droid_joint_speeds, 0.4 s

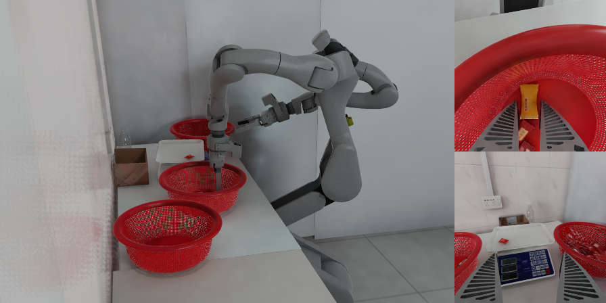R joints -144 4 8 -166 4 -24 8, 350 -246 222, 92 3 -38, 3 -100 -1, 119. L joints -38 23 138 -111 -3 0 -47, 394 69 43, 0 0 -100, -18 98 0, 43. Camera 100 1841 868, 14 -93 -34, -99 -14 0

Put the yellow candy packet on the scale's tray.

[0.00, 0.00, 0.00, 0.00, 0.00, 0.00, 0.00, 0.01, 0.05, -0.02, 0.02, 0.04, 0.03, 0.01, 0.03, 0.64]
